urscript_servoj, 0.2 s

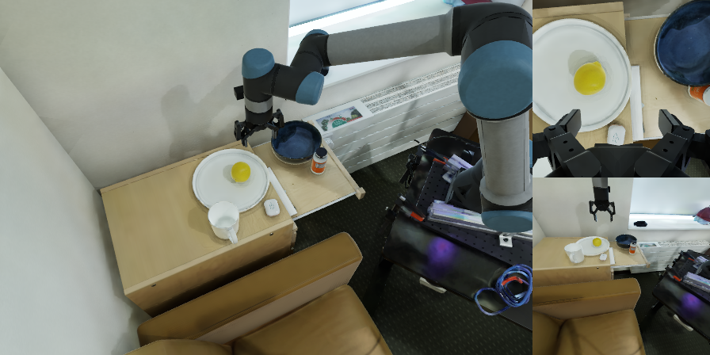R joints -171 -59 82 -114 -91 49, 650 240 237, 1 -1 -100, -64 -77 1, 85. Camera 306 805 1042, 27 -47 -84, -87 -49 0
servoj([-2.9768, -1.0274, 1.4376, -1.9861, -1.5831, 0.8637])
rq_move(0)

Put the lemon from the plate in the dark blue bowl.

servoj([-2.9391, -0.8762, 1.2676, -1.9631, -1.5750, 0.9014])
